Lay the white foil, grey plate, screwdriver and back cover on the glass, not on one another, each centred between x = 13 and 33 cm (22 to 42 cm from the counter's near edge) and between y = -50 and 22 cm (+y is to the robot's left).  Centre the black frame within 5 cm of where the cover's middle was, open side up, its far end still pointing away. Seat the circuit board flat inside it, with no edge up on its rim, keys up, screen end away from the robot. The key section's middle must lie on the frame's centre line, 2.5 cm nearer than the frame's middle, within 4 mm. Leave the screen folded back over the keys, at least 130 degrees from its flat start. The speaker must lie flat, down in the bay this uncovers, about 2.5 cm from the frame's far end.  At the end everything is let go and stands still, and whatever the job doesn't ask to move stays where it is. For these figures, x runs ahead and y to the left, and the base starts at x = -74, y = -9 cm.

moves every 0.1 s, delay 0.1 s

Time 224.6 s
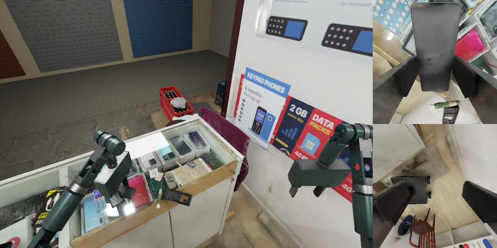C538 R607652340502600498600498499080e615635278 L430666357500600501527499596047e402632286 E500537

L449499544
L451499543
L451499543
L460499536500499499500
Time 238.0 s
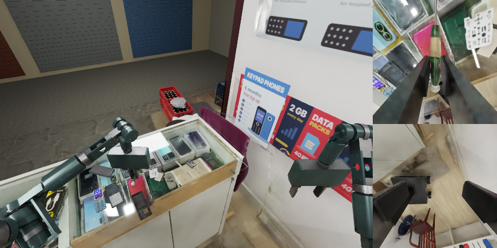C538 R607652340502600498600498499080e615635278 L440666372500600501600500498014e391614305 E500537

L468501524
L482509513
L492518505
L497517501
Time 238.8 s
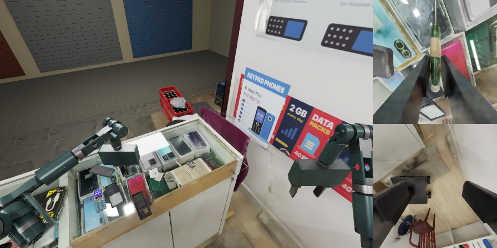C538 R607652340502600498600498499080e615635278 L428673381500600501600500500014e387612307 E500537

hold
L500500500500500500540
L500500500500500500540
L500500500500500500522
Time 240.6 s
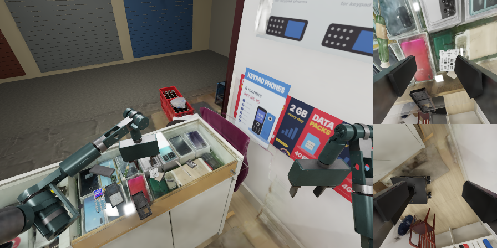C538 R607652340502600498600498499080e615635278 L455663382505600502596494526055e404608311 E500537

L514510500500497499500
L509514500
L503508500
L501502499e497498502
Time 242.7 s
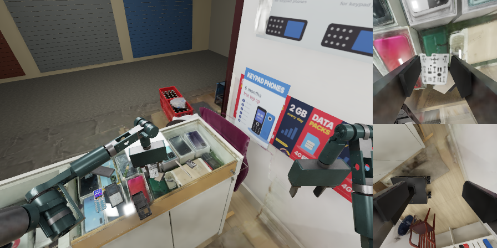C538 R607652340502600498600498499080e615635278 L460673383505600503595494530039e408607311 E500537

hold
hold
hold
L500499500500500500506
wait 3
L500491500
L499483500
L492478504
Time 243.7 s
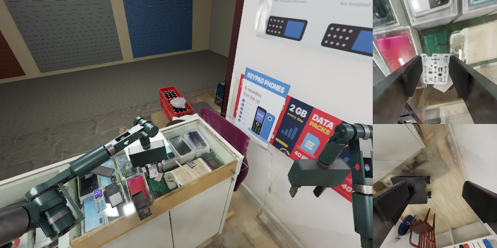C538 R607652340502600498600498499080e615635278 L460672383505600502595494530037e407606312 E500537

L484477507
L466487514500500501500
L452496519
L444500521500499502500
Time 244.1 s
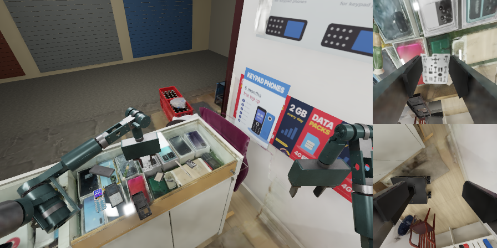C538 R607652340502600498600498499080e615635278 L447665388504600502596495529037e401602314 E500537

L442500522500499503500
L442500523
L442500522499499502500
L454501517
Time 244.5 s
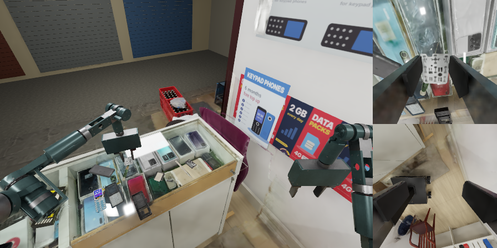C538 R607652340502600498600498499080e615635278 L426666396501600502596498529037e394598316 E500537

L468501513
L483511507
L493520503
L498518500
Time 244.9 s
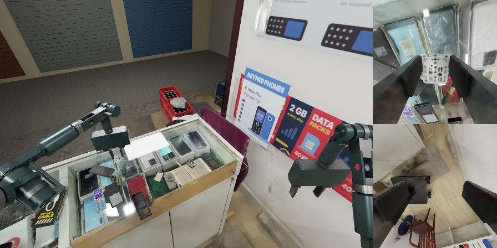C538 R607652340502600498600498499080e615635278 L414670401501600502595499530037e392593318 E500537

L500512499
L500506500
hold
hold
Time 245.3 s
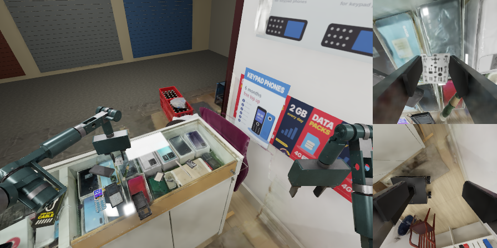C538 R607652340502600498600498499080e615635278 L414673401501600501595499531037e393593318 E500537

hold
L500500500500500501522
L500499500500500501522
L500500500500500500507
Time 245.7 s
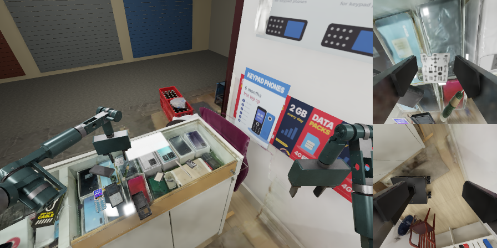C538 R607652340502600498600498499080e615635278 L414674401500600501595499530056e393593318 E500537

hold
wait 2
L500491500
L500482500
L508478497500502500500
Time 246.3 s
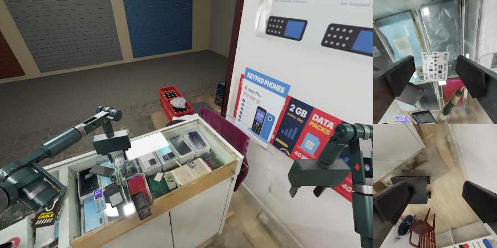C538 R607652340502600498600498499080e615635278 L414672401500600501595500530059e393593318 E500537

L515477494500504500500
L532486487500509500500
L545495481500512500500
L553499476500514500500
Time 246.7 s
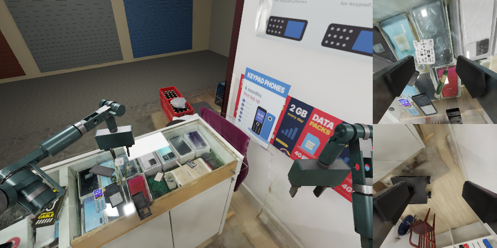C538 R607652340502600498600498499080e615635278 L426663396500600501598500519059e394596317 E500537

L555499475500515500500
L556499476500515500500
L557499475500516500500
L555498476500515500500
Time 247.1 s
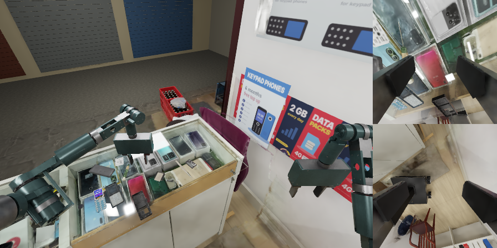C538 R607652340502600498600498499080e615635278 L450663385500600501600500496059e402600315 E500537

L552498477500514500500
L537502483500510500500
L524506489500506500500
L513511494
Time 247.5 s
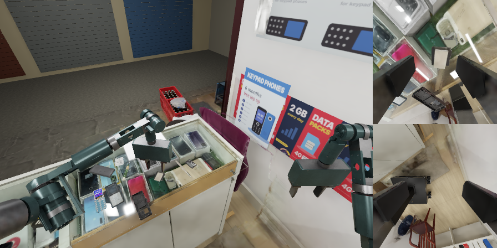C538 R607652340502600498600498499080e615635278 L466663378500600501598500481059e410602314 E500537

L507516497
L503510498
L501503499
hold
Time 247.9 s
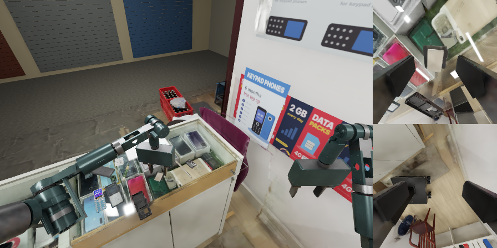C538 R607652340502600498600498499080e615635278 L468668377500600501598500481059e412603313 E500537

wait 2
L499507500499503500500
L498514499499505500500
L499514499
L500512500
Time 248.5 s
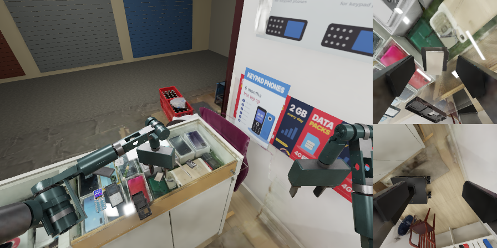C538 R607652340502600498600498499080e615635278 L468671377500600501597500476059e412603313 E500537

L499507500
L499502499
hold
hold
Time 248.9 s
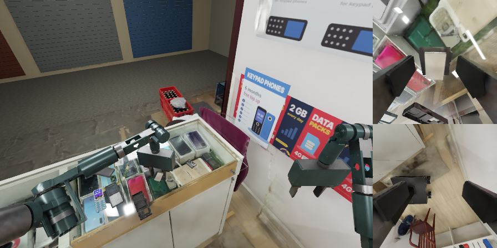C538 R607652340502600498600498499080e615635278 L468674377500600500597500476059e412604312 E500537

hold
L500500500500500500476
L500500500500500500476
L500500500500500500491
hold
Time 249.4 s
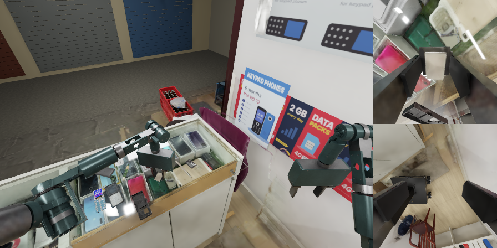C538 R607652340502600498600498499080e615635278 L468674377500600500597500476039e412604312 E500537

hold
hold
L500499500500500500506
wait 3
L500492500
L500485500
L495480504
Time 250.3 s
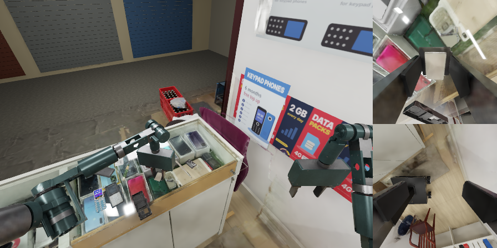C538 R607652340502600498600498499080e615635278 L468672376499600500597501476039e411604313 E500537

L490476509
L478484519501499499500
L467494526
L459500530500498500500
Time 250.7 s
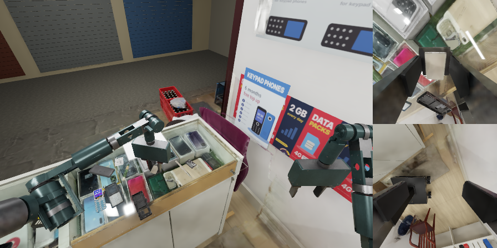C538 R607652340502600498600498499080e615635278 L461665382500600501597500476039e408600315 E500537

L457500533500497500500
L466501526
L476503519
L488512510
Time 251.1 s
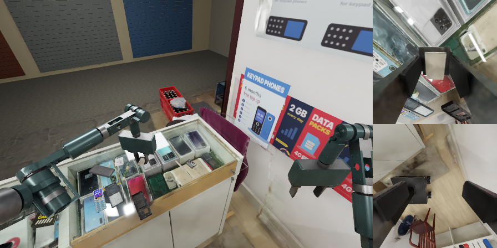C538 R607652340502600498600498499080e615635278 L445666394500600501598500479039e405594318 E500537

L495519504
L499517500
L500512499
L500506500
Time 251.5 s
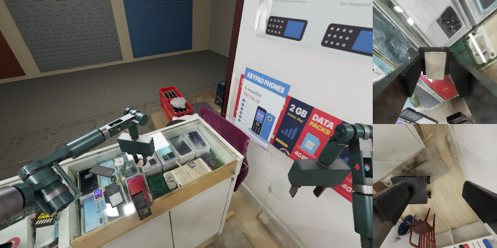C538 R607652340502600498600498499080e615635278 L444672395501600501598499479039e406593318 E500537

hold
hold
hold
L500499500500500500517
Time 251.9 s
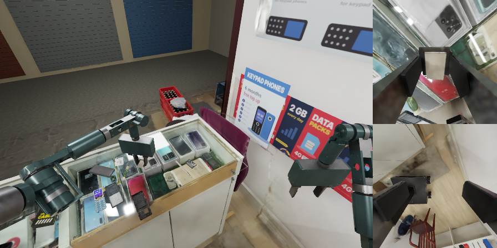C538 R607652340502600498600498499080e615635278 L444673395501600500598499479039e407593318 E500537

L500500500500500500517
L500500500500500500506
hold
hold
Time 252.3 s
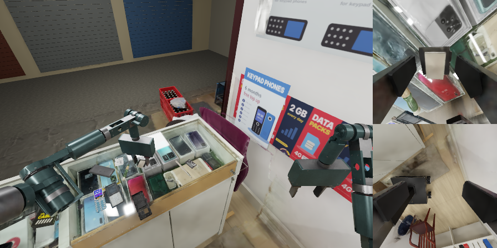C538 R607652340502600498600498499080e615635278 L444673395501600500598499479056e407593318 E500537

hold
L500492500
L499485500
L494479496501497500500
L489475492501495500500
L476485482500489500500
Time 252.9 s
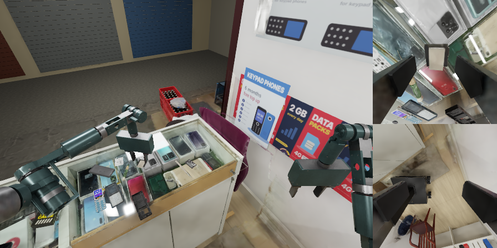C538 R607652340502600498600498499080e615635278 L442666394500600502598500481056e402595317 E500537

L466494474500482500500
L459499467500479500500
L455499464500478500500
L453500463500478500500
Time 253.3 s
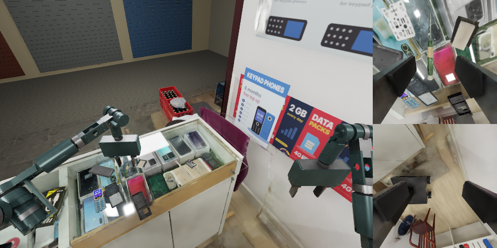C538 R607652340502600498600498499080e615635278 L426663381500600501599499513056e383607308 E500537

L454500463500477500500
L457500466500479500500
L459499468500481500500
L471503477499486500500
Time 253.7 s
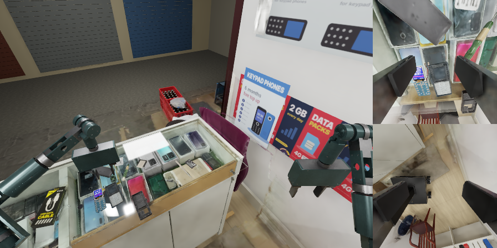C538 R607652340502600498600498499080e615635278 L410662368500600501592499540056e370616297 E500537

L482508486500492500500e494512483
L491512492500496500500e499511487
L495516494
L498510497
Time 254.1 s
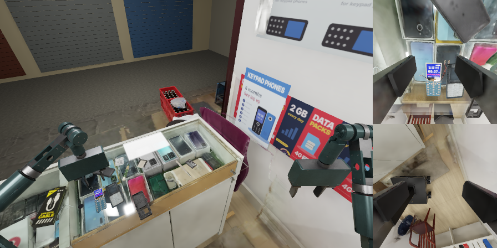C538 R607652340502600498600498499080e615635278 L403666362501600501586499550056e366621290 E500537

L499503499
hold
hold
L500499500500500500460
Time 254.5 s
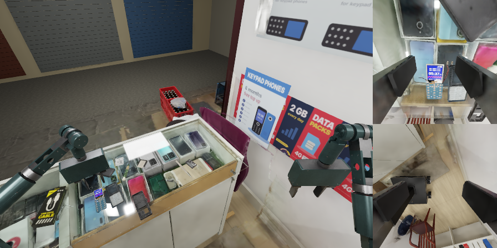C538 R607652340502600498600498499080e615635278 L402667362500600501586499550056e366621289 E500537

L500499500500500500460
L500500500500500500479
L500500500500500500494
hold
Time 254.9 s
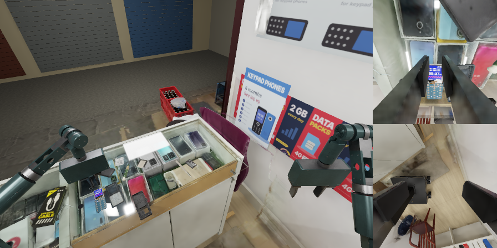C538 R607652340502600498600498499080e615635278 L402667362500600501586499550016e366621289 E500537

hold
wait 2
L498504502500501500500
L496508505500502500500
L497511503
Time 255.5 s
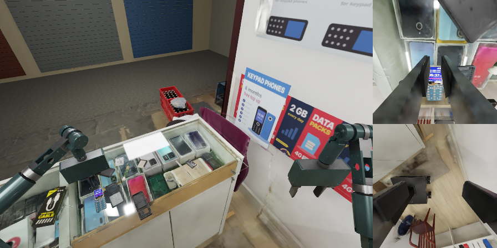C538 R607652340502600498600498499080e615635278 L402669362501600501587499550015e366621289 E500537

L499514500
L501509497
L503505493
L505502489
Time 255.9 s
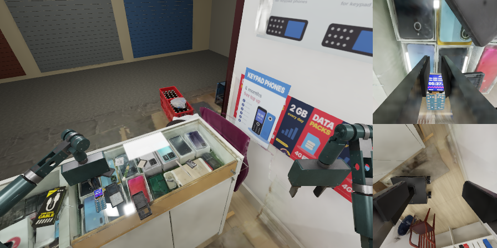C538 R607652340502600498600498499080e615635278 L401673362501600501587499549015e366622287 E500537

L506501486
L506501487
L505501489
L503500493
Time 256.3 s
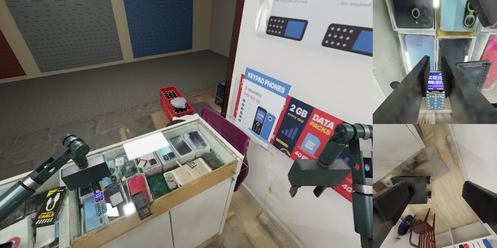C538 R607652340502600498600498499080e615635278 L404673358501600501587499549015e365624285 E500537

L501500498
hold
hold
L500491500
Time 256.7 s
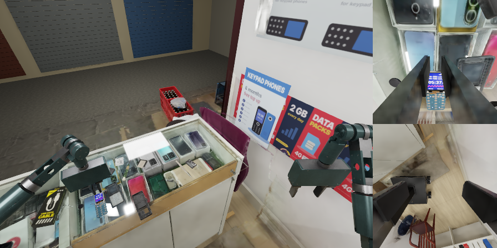C538 R607652340502600498600498499080e615635278 L404673356501600501587499549015e365625284 E500537

L500483499
L504478493
L507476486
L515483472
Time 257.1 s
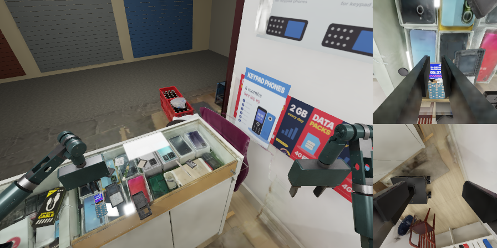C538 R607652340502600498600498499080e615635278 L405666354500600501587500549015e365625284 E500537

L521491460
L519500464
L514504474e509514485
L508511484e508511487
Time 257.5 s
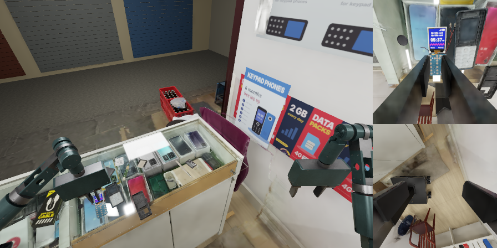C538 R607652340502600498600498499080e615635278 L413663339500600501587499549015e366629279 E500537

L505516492
L501509496
L500502498
hold
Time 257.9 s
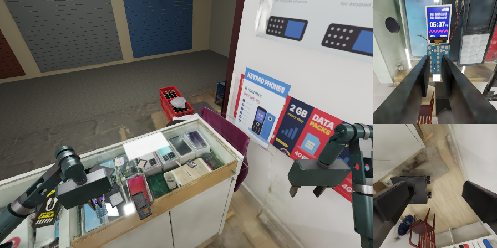C538 R607652340502600498600498499080e615635278 L414667337501600501587499549015e368632275 E500537

hold
L500500500499501500534
L500500500499501500534
L500500501500500500513
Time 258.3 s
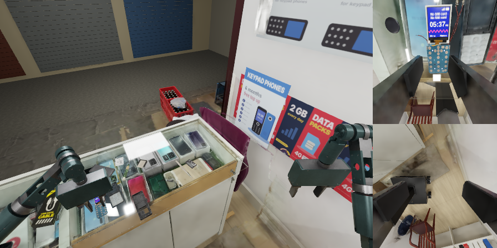C538 R607652340502600498600498499080e615635278 L414667337500600501587499549042e368632275 E500537

hold
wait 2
L504501496500499500500
L508503493500498500500
L507510494
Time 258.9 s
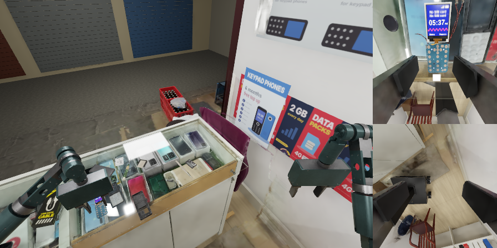C538 R607652340502600498600498499080e615635278 L415668336500600501587499549049e368632275 E500537

L504516496
L502514497
L500511498
L500505499
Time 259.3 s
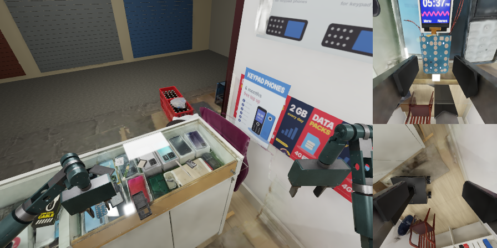C538 R607652340502600498600498499080e615635278 L417673335501600501587499550049e369634273 E500537

Le504502499
hold
hold
hold
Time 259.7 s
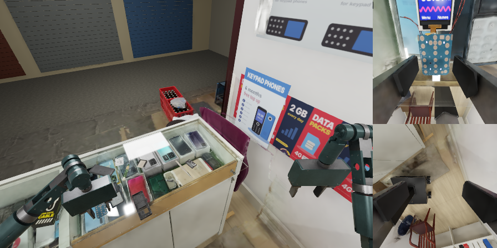C538 R607652340502600498600498499080e615635278 L417674334501600501587499550049e370634272 E500537

hold
L500491500
L500481500
L501477502
L501477502
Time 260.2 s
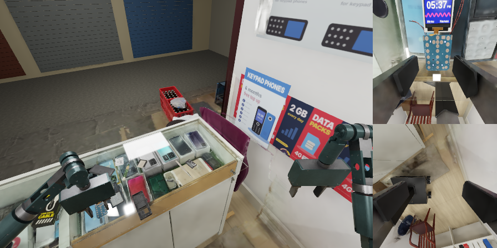C538 R607652340502600498600498499080e615635278 L416669334500600500587500550049e370634273 E500537

L500487501
L500496501
Le505502500
Le505502499
